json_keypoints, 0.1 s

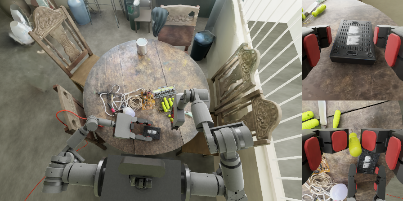R 402 -174 149, 3 2 -100, -100 -5 -3, 2. L 330 -8 39, 1 -88 -48, -100 1 -4, 106. Camera 28 -24 1317, 40 2 -91, 8 -100 1
{"right": {"points": [398.3, -175.4, 268.6, 413.1, -173.0, 149.1, 390.7, -174.1, 148.4]}, "left": {"points": [328.4, 97.0, 96.6, 266.9, -7.8, 36.5, 392.8, -8.9, 41.7]}}

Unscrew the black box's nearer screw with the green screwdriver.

{"right": {"points": [394.4, -174.6, 267.7, 404.1, -175.2, 147.6, 384.1, -174.9, 147.7]}, "left": {"points": [328.1, 107.6, 86.9, 265.5, -1.0, 35.4, 391.4, -2.7, 40.1]}}
